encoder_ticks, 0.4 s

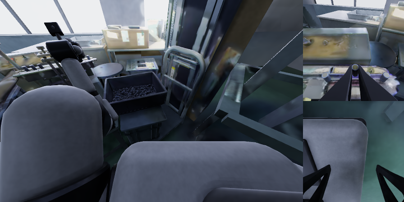R joints 56 20 3 -134 2 75 -1, 153 -200 -261, 0 1 -100, 0 -100 -1, 89. L joints -24 8 37 -124 0 74 0, 575 498 350, 79 56 -26, 58 -81 1, 12. Torso joints 280. Base. Camera 63 60 505, 70 -1 -72, 0 -100 1
2681,2275,2083,528,2068,2898,2031,89,1773,2140,2473,642,2048,2888,2049,12,280,0,0,2048

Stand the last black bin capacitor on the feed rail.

2681,2275,2083,528,2068,2898,2031,89,1789,2128,2474,637,2029,2875,2033,0,280,0,0,2048
